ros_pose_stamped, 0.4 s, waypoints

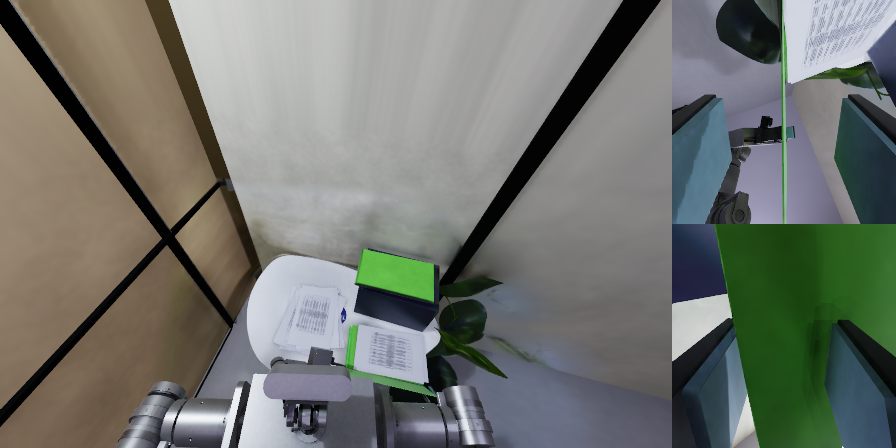R 143 -447 136, 81 55 19, -52 83 -18, 32. L 201 -83 171, 4 -84 -55, 92 -18 35, 44. Camera -55 -36 1362, 67 -1 -74, 2 -100 3
right_pose: {position: {x: 0.1430, y: -0.4470, z: 0.1357}, orientation: {x: -0.240, y: 0.589, z: 0.158, w: 0.755}}
right_gripper: {position: 0.0315}
left_pose: {position: {x: 0.2007, y: -0.0826, z: 0.1706}, orientation: {x: 0.729, y: 0.491, z: -0.246, w: 0.408}}
left_gripper: {position: 0.0440}

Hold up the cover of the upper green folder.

right_pose: {position: {x: 0.1431, y: -0.4469, z: 0.1358}, orientation: {x: -0.240, y: 0.589, z: 0.159, w: 0.755}}
right_gripper: {position: 0.0324}
left_pose: {position: {x: 0.1970, y: -0.1141, z: 0.1566}, orientation: {x: 0.722, y: 0.502, z: -0.250, w: 0.404}}
left_gripper: {position: 0.0442}
